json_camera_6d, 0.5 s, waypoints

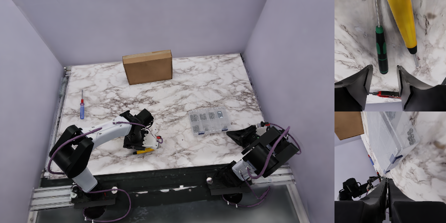R 307 105 934, -54 -38 75, 26 77 59, 0. L -180 156 962, -1 50 87, -12 86 -49, 40. Camera 949, -2 -48 -88
{"right": {"position": [0.307, 0.105, 0.934], "rotation": [0.796, -0.516, 0.316, 0.264, 0.767, 0.585], "gripper": 0.000}, "left": {"position": [-0.180, 0.156, 0.962], "rotation": [0.992, 0.111, -0.055, -0.124, 0.861, -0.494], "gripper": 0.040}}

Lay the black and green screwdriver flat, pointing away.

{"right": {"position": [0.305, 0.127, 0.991], "rotation": [0.796, -0.530, 0.292, 0.280, 0.750, 0.600], "gripper": 0.000}, "left": {"position": [-0.175, 0.165, 0.988], "rotation": [0.991, 0.115, -0.066, -0.132, 0.865, -0.485], "gripper": 0.005}}
